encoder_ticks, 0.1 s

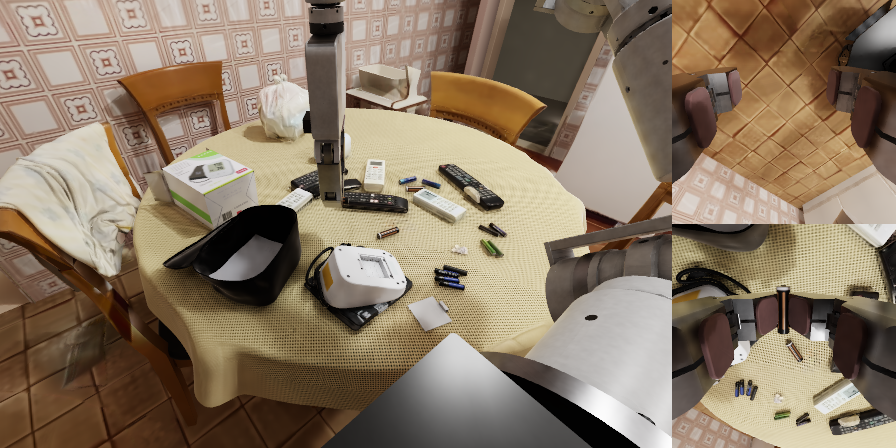R joints 41 68 141 57 -49 97 -24, 449 -345 100, -2 -3 -100, 71 -70 1, 17. L joints -149 -74 112 -107 -69 149 -22, 440 433 -68, -8 -3 -100, -67 -74 7, 102. Torso joints 24. Base. Head -38 39. Camera 44 -36 451, 62 -48 -63, -61 -79 0
2514,2820,3654,2700,1487,3150,1779,17,358,1206,3327,834,1262,3741,1800,102,24,0,0,2048,1620,2489

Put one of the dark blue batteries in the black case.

2486,2937,3656,2596,1538,3158,1891,16,358,1206,3327,834,1262,3741,1800,102,24,0,0,2049,1621,2489
